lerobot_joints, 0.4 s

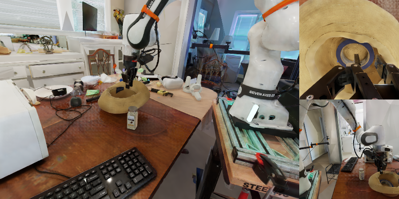R joints 13 26 -16 -123 8 153 -5, 581 -43 154, 5 -6 -100, 6 100 -6, 31. Camera 264 665 421, 24 -88 -41, -95 -30 8
{"j1.pos": 12.9, "j2.pos": 26.5, "j3.pos": -15.9, "j4.pos": -123.2, "j5.pos": 8.4, "j6.pos": 152.9, "j7.pos": -5.2, "grip.pos": 36}

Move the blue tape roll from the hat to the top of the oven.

{"j1.pos": 7.7, "j2.pos": 32.6, "j3.pos": -13.8, "j4.pos": -114.8, "j5.pos": 10.2, "j6.pos": 150.2, "j7.pos": -10.7, "grip.pos": 30}
